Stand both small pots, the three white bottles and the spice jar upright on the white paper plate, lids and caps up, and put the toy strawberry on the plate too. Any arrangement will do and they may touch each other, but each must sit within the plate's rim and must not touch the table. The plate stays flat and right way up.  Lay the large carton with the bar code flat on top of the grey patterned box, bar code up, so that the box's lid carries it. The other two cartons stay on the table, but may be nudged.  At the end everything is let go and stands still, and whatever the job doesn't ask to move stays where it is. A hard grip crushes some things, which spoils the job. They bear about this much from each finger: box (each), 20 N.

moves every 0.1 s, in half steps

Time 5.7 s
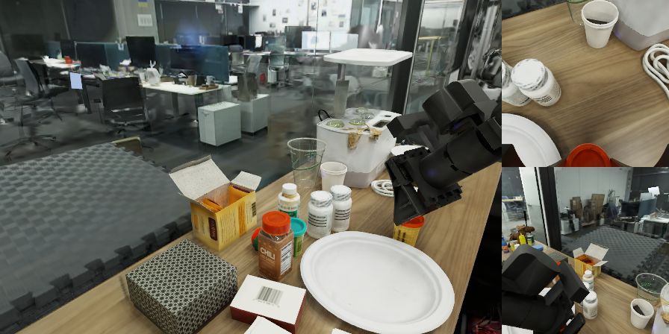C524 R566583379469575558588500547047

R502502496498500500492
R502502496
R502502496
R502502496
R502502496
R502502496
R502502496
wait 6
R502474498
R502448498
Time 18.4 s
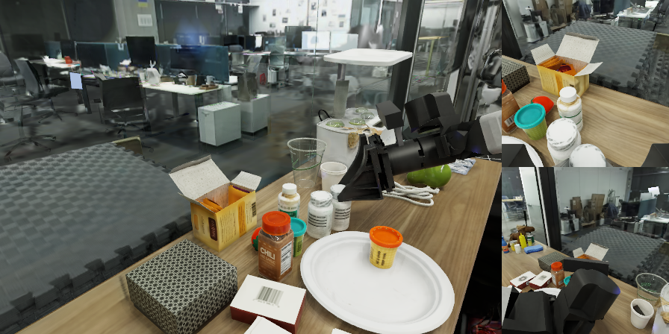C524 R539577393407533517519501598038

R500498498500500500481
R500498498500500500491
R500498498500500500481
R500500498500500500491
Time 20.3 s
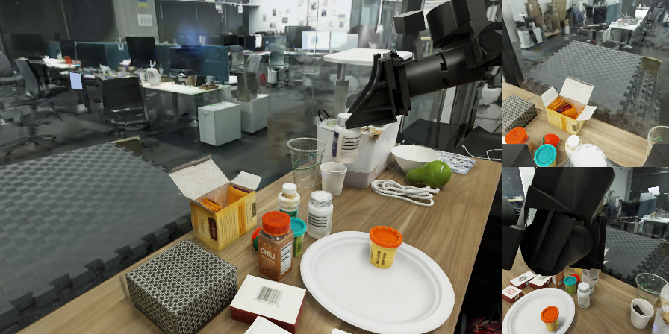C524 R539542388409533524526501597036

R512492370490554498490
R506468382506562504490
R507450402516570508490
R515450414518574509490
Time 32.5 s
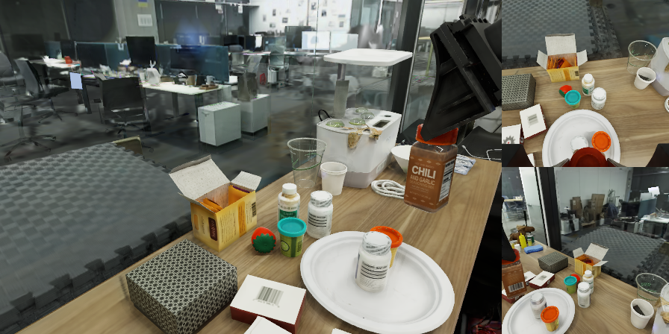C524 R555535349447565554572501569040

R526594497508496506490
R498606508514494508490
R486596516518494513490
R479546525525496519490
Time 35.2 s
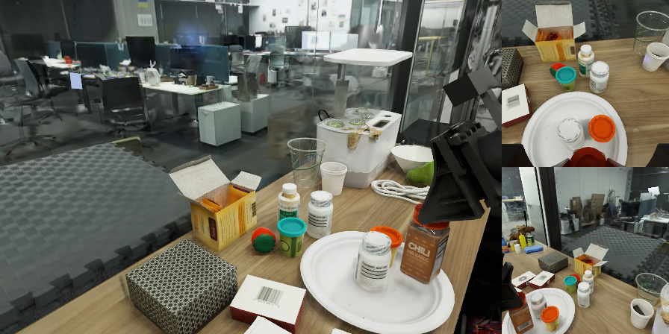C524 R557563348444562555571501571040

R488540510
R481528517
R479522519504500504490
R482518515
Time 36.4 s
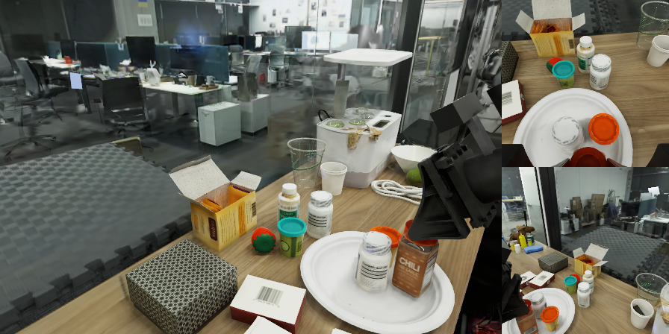C524 R555569350444561556571501571040

R494502502
hold
hold
hold
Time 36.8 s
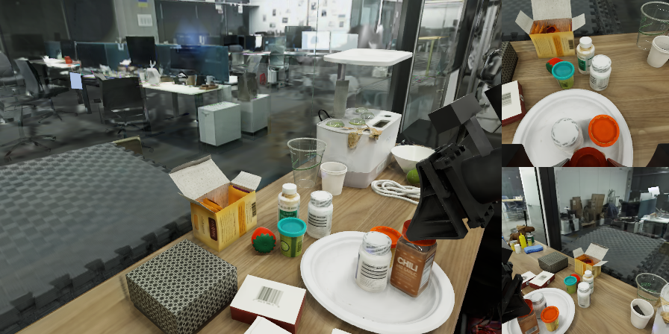C524 R555569351444561556571501571040

hold
hold
R500500500500502500518
R500500500500502500518
R500500500500502500514
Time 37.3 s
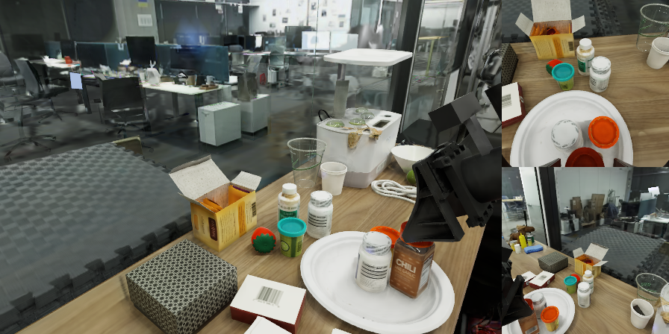C524 R555569351443560557571501570058

R502502498
R504504496
R504504496
R502504496
R502476496
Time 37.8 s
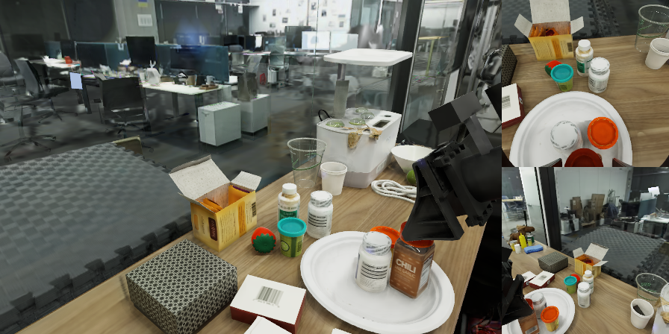C524 R555569351444560557571500570057

R502450496
R500414496
R498386498
R478414485500492500500
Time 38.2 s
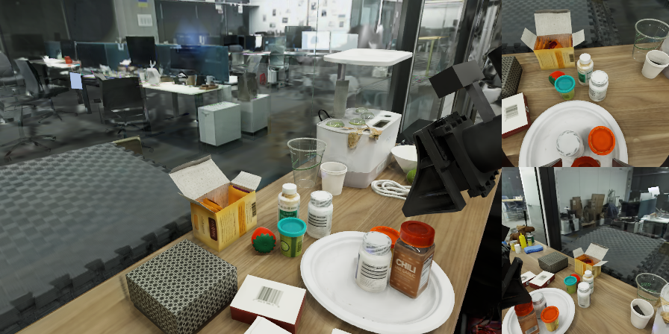C524 R553557352443559557571500570057

R461454473498486498500
R425516454494474496507
R394558445494466494507
R370578446494462494510
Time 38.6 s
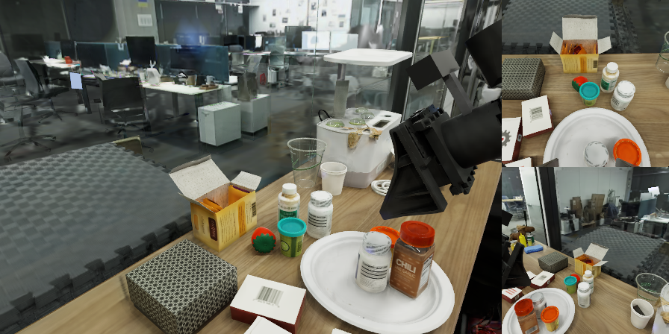C524 R541559345438561548562500579065

R355574452500460498500
R359556462504462504507
R363534472508462510500
R388506485510470514500
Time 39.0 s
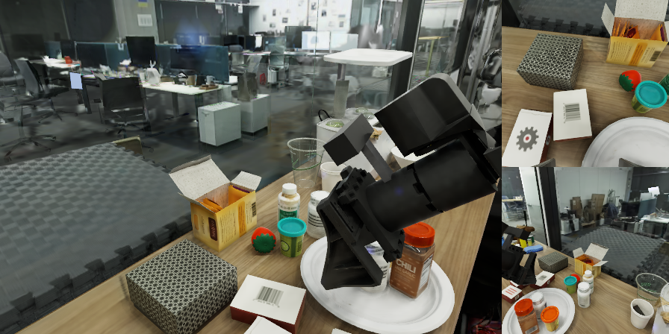C524 R521574336433566533546502589072

R412494493510476514500
R446482502510484512500
R466478507508488510500
R482480507506492506500
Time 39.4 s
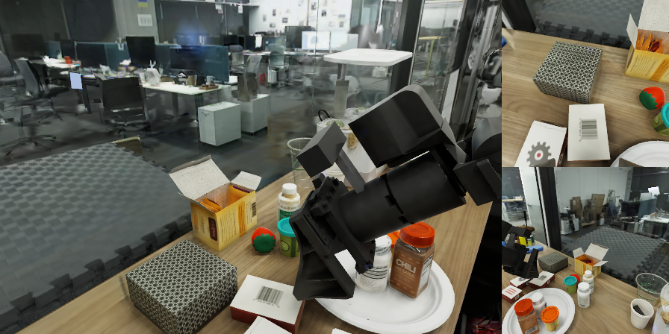C524 R513575334429563530540502592072

R486482508506494506500
R488484508506494504500
R488486508504494504500
R490488506504494504500
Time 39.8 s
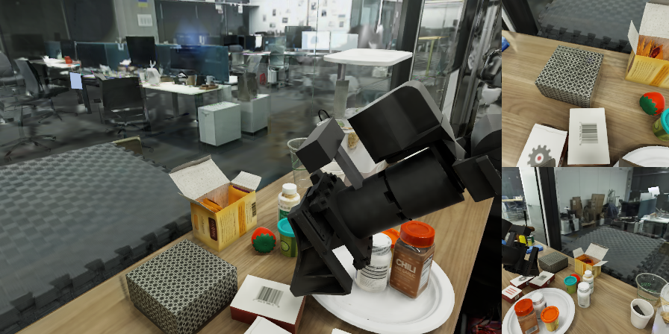C524 R512573335427562530538501592072

R494492504
hold
R502502504
R502502504
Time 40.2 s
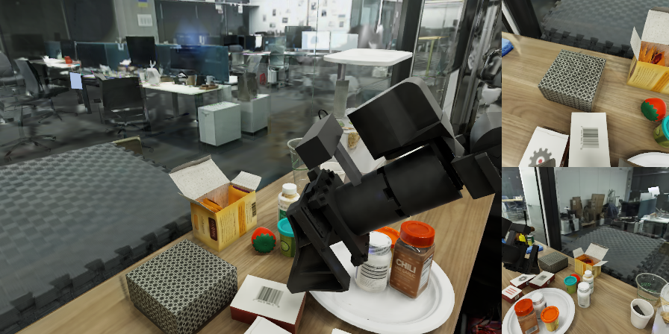C524 R511572335426560529537500593072

R502502502
hold
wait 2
R496526502
R492550504
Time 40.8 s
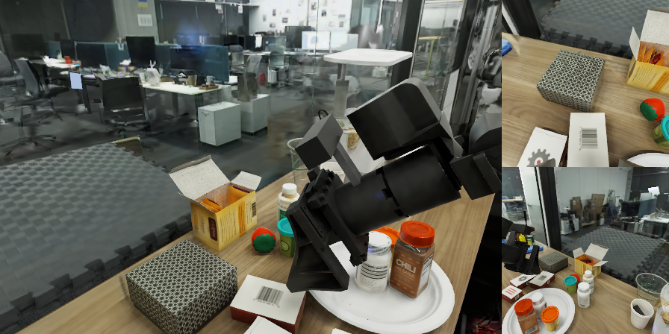C524 R511573336425560529537500593072

R488578504
R490602502
R492598500
R492578500
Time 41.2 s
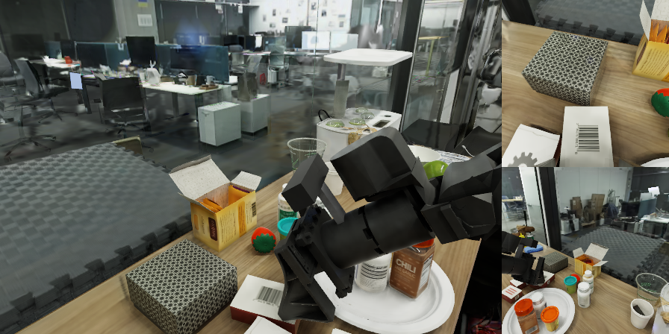C524 R509587337427562528537501593072

R494542498
R494514498
R496502496
R500504494
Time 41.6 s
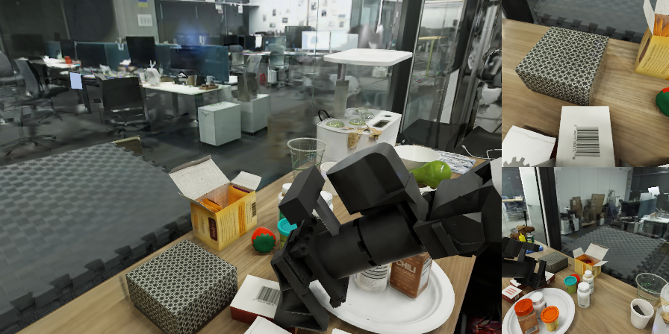C524 R508589337426560529537500593072

R504510492
R506510490
R506512490
R506508494
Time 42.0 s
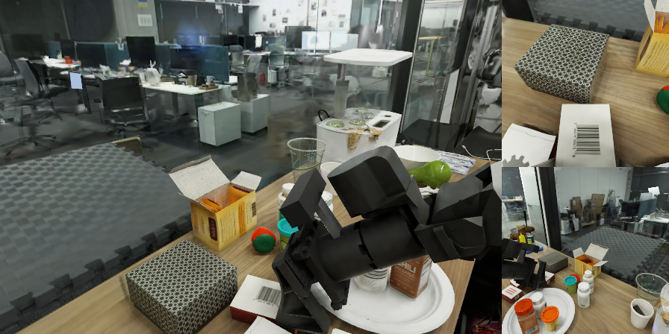C524 R508590337426560529537500593072

R504502498
hold
hold
R502498500500500500495
R500498500500500500495
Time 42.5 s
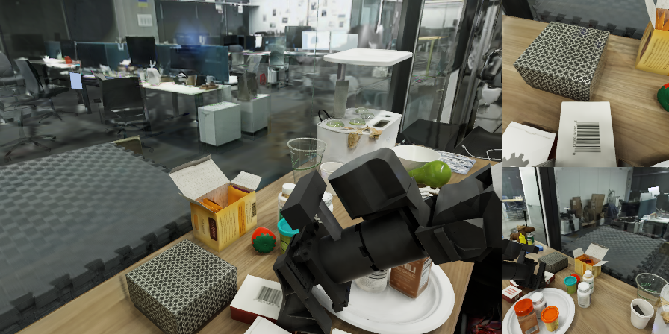C524 R509591337426561529537500593067

R500498500500500500492
R500498500500500500492
R500498500500500500492
R500498500500500500492
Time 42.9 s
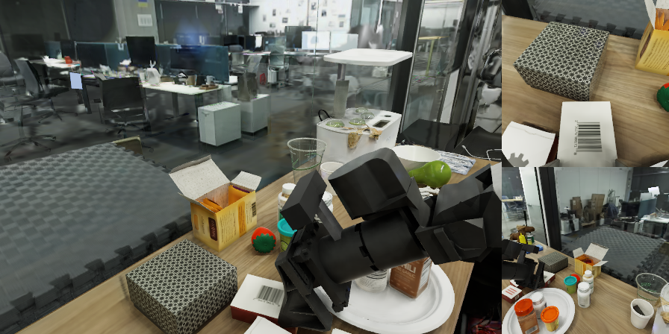C524 R509591337426561529537500593058

R500498500500500500492
R500498500500500500495
R500498500500500500492
R500498500500500500495
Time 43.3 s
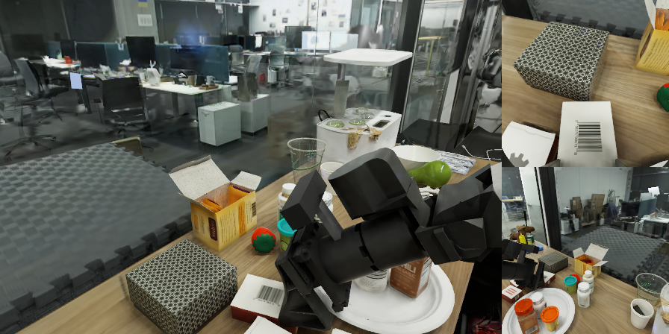C524 R509591337426561529537500593057

R500498500500500500495
R500498500500500500506
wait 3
R500472500
R500448500
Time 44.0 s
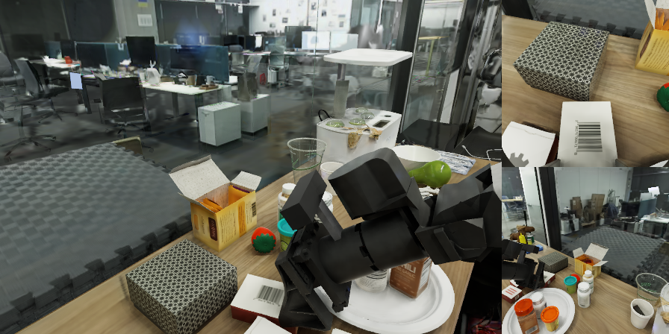C524 R509591337427561529537500593057

R500402500
R496358502
R486342504504502506500
R480352503504502506500
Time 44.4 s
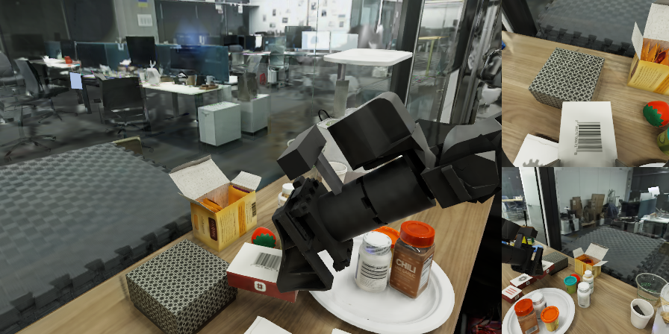C524 R507573338426560530537500593057

R448404502500508502500
R418456502496514496500
R384496505494518492500
R370532508490522488500
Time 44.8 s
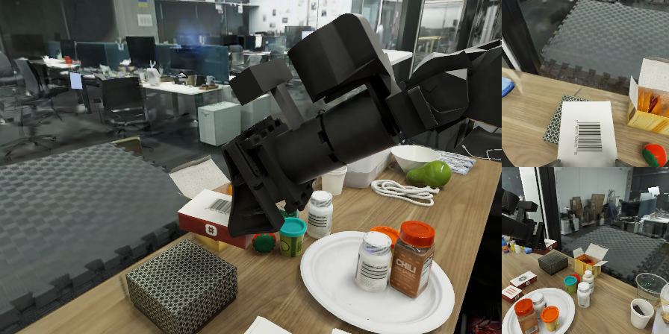C524 R490557339424555535541500591057

R398560509490522486500
R430568512492522486500
R474570509492518488500
R492562510496512492500
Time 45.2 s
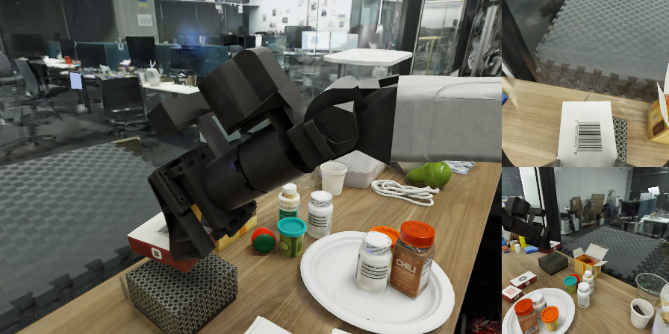C524 R477566338429559538547500588057

R506544510498510494500
R502530510498506498500
R496510510
R494506510
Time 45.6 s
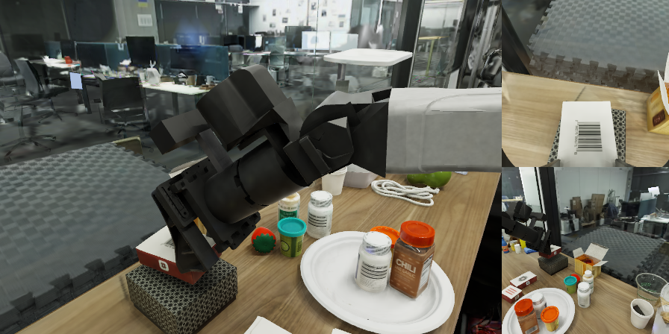C524 R478569338432562539549500587057

R494506510
R494506510
R494506510
R496506508
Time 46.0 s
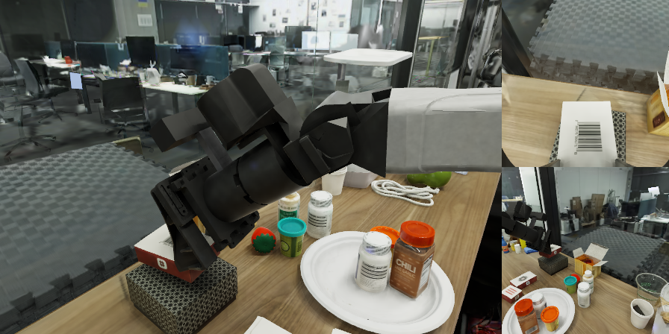C524 R478569339431561539550501587057

R498508508
R500510504
R500512502
R500510500
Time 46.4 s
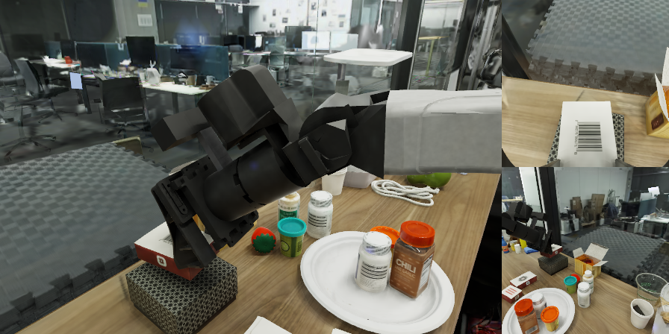C524 R477569340431560540550501587057

R500508498
hold
hold
R502496498
R502496498
R502496498
R502496498
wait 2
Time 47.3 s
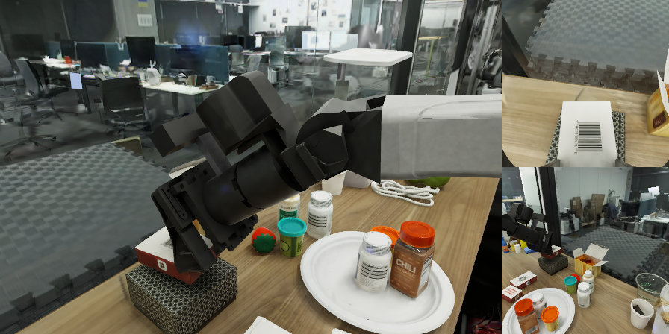C524 R477571340431561539550501587057

R500496498
R500494498
R500494498
R500494500
R500502500
R500512502
R500518502
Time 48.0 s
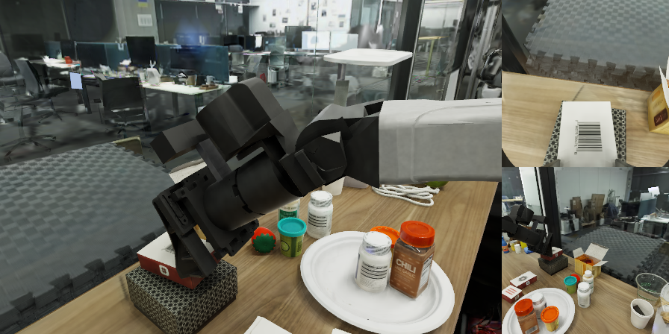C524 R478573339432563539550500587057

R498512502
R494502504
R494496504504500506500
R496494502
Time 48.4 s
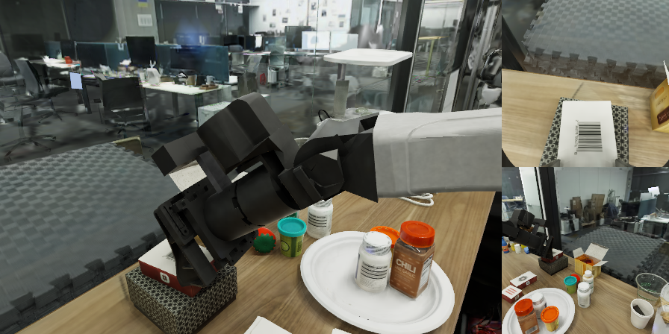C524 R478576340432562539550500586057

R500494500
R500494500
R502494500
R502494500
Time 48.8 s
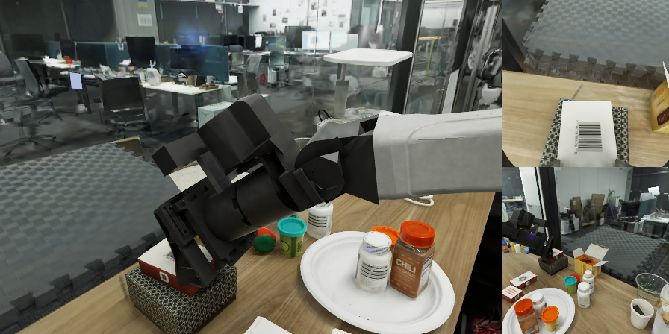C524 R477576340432561540550500586057

R502494498
R502494500
R502494500
R502494498
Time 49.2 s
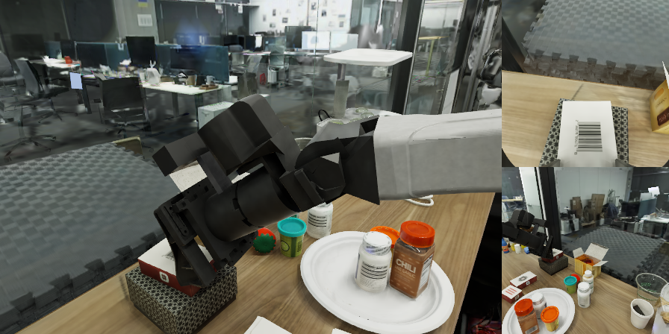C524 R477576340431561540550500586057

R502494498
R502494498
R500494500
R500494498
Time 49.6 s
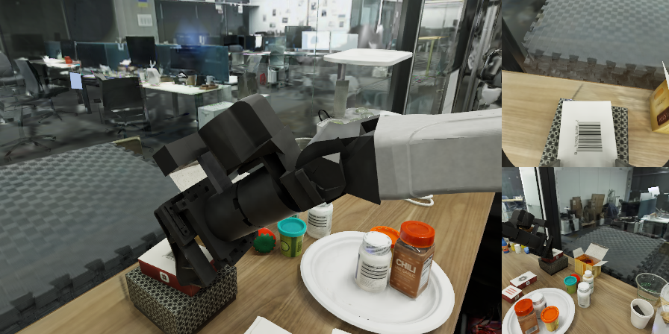C524 R477576340431561540550500586057

R500494498500500500517
R500494500500500500517
R500496500500500500511
R500494500
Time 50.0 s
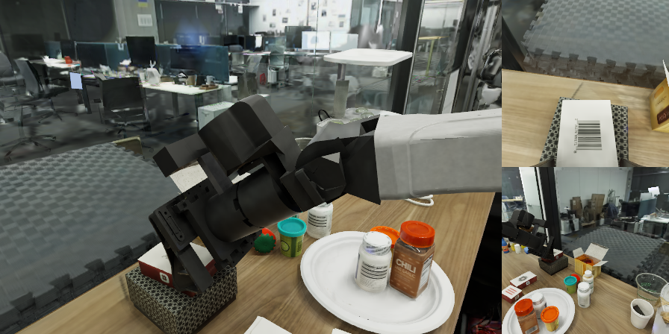C524 R478576340432562540550500586074

R498492500
R498492500
R498492500
R496468502502500504500
R496444502504500506500
R498406502506500510500
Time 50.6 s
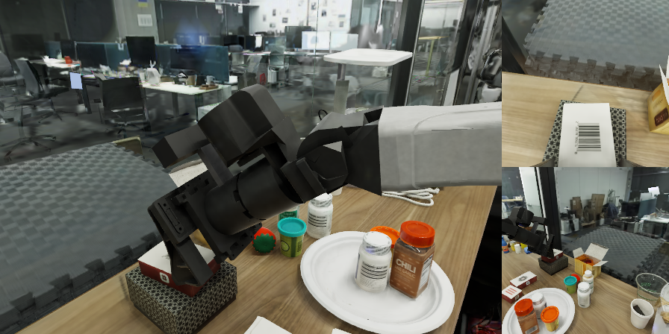C524 R477572340431560540550500586074

R502382504508500512500
R531390519504504506500
R559408534502508500500
R602454557496514490500
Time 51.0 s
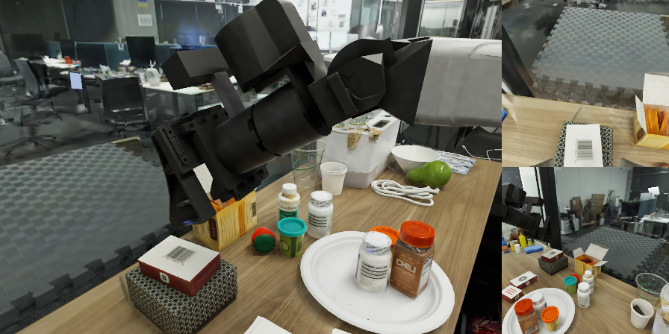C524 R481552342428553544552501585074

R630492578491518482500
R645524586487518478500
R644540584485518476500
R636556572483514475500
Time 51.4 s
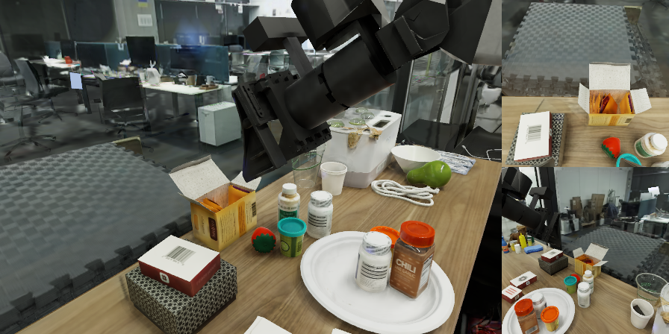C524 R504547358438559551564501577074

R626560564483512477500
R597584543487508482500
R571602530488504486500
R532620511492498492500
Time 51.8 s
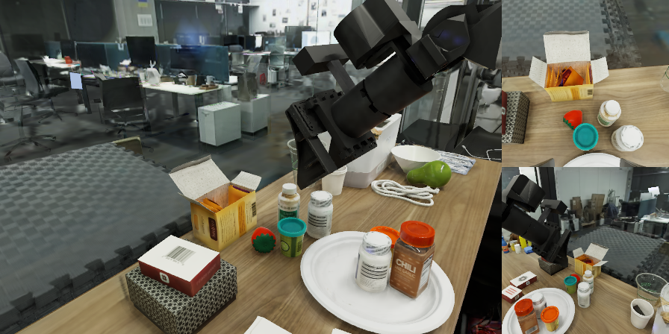C524 R522558367449569551570500571074

R500624508
R482598505502494504500
R478568509506494506500
R476530513510496508500
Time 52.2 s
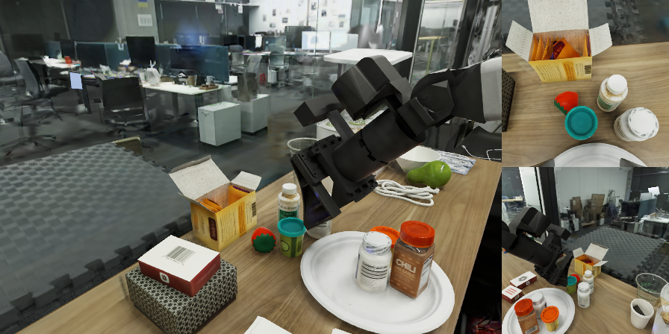C524 R524573366450572548570500572074

R478516513508496508500
R482514507506496504500
R488516504
R490520500
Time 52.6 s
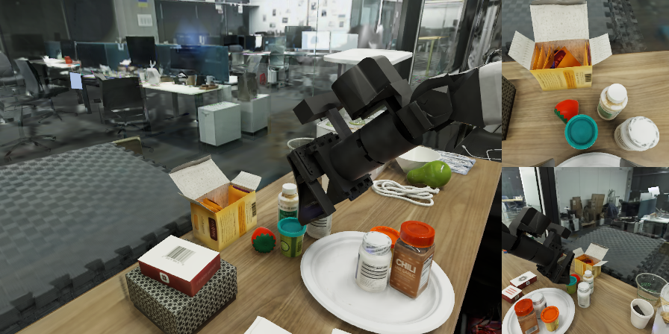C524 R522572368448569551570500572074

R492522498
R494522496
R496518496
R496514498
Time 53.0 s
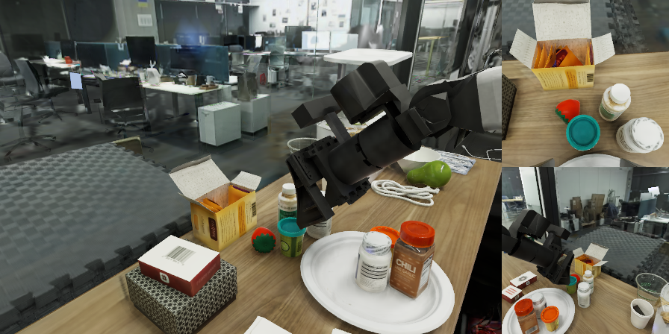C524 R522573367447568550569500573074

R498512500
R500512500
R500512500
R502512500
R502512500
R502512500
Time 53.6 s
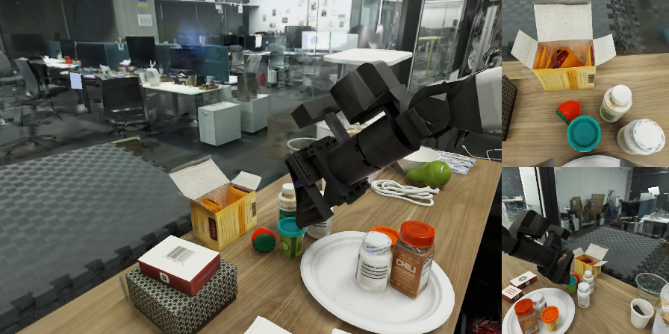C524 R521573367447568550568500573074

R502510500
R502506500
hold
hold
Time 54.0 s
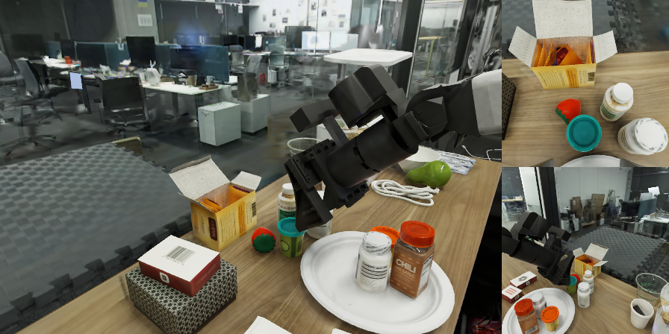C524 R521575367447569550568500573074

hold
R488510504
R476522509
R463536523
R453536533
R455522537504502504500
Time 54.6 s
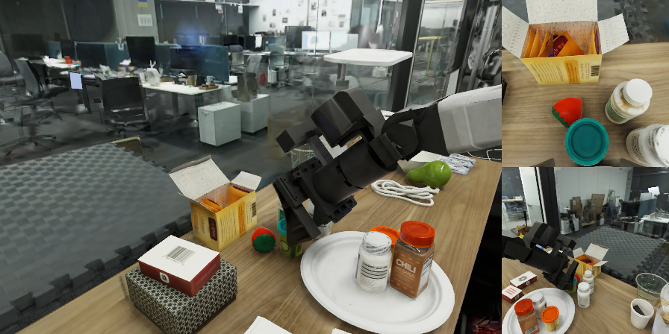C524 R518584369449572547568500574074

R459504535506502508500
R469486527506502508500
R477474519508502508500
R484470516506502508500
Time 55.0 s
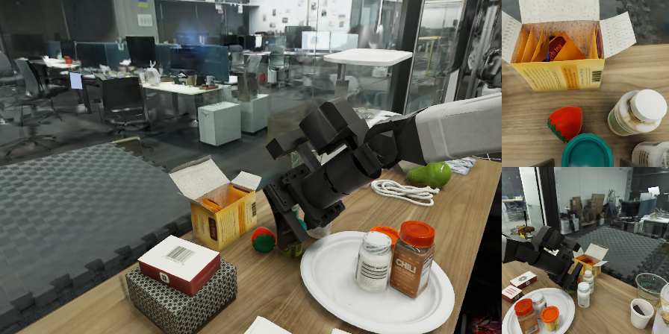C524 R515587372449572547568500574074

R488474512506502506500
R488474510506502506500
R488478510504502506500
R490480508504502506500
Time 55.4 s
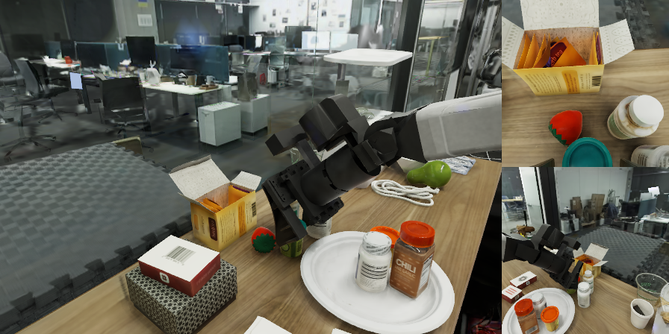C524 R514585373448570548568500574074

R492486506
R496496502
hold
hold
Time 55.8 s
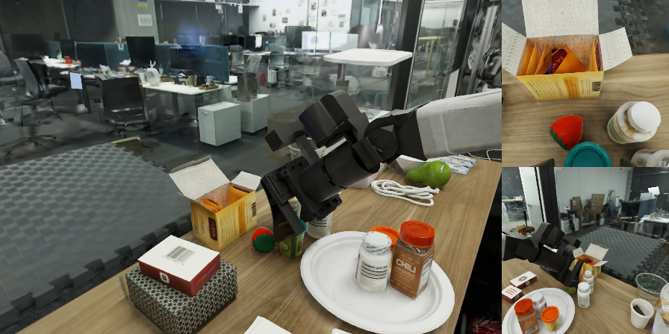C524 R513584373447569549568500573074

R500500500500500500492
R500500500500500500492
R502500500500500500483
R502500500500500500483
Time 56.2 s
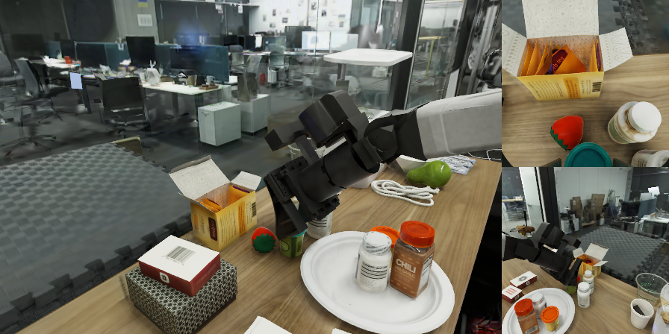C524 R513584373447569549568500573053

R502500500500500500483
R502500500500500500483
R502500500500500500492
R502500500500500500483
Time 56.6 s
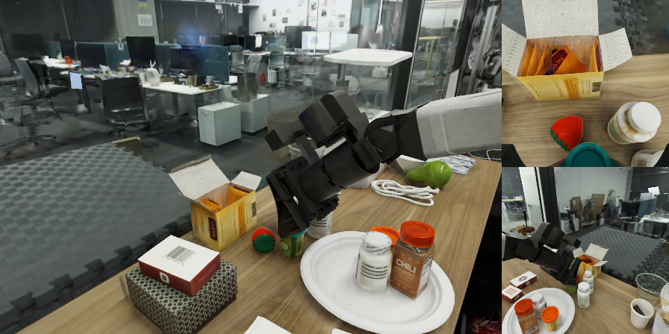C524 R513584373447569549568500573047

R502500500500500500492
R502500500500500500492
R502500500500500500492
hold
